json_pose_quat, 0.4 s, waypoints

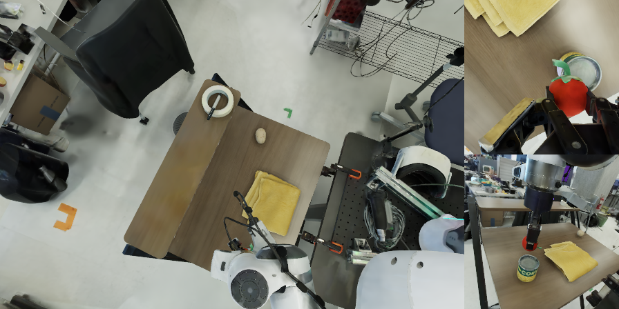R 553 283 108, -2 -1 -100, -84 55 1, 39. Camera 643 166 949, 9 -21 -97, -92 -38 0
{"arm": {"position": [0.553, 0.283, 0.108], "rotation": [0.013, 0.476, -0.879, -0.001], "gripper": 0.039}}

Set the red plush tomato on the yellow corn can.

{"arm": {"position": [0.522, 0.296, 0.107], "rotation": [-0.001, 0.530, -0.848, -0.002], "gripper": 0.000}}
